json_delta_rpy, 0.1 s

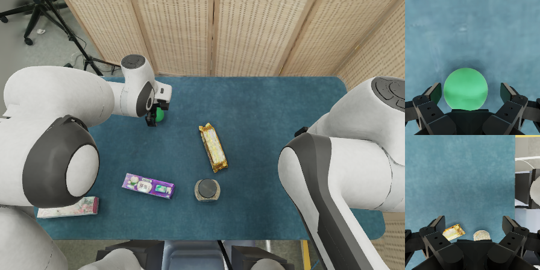R 324 -255 299, -4 2 -100, -100 4 4, 85. L 581 203 39, -2 0 -100, -100 2 2, 85. Camera 168 -22 861, 38 3 -93, 6 -100 0

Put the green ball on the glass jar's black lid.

{"left": {"position": {"x": 0.1, "y": 0.2, "z": -1.4}}}
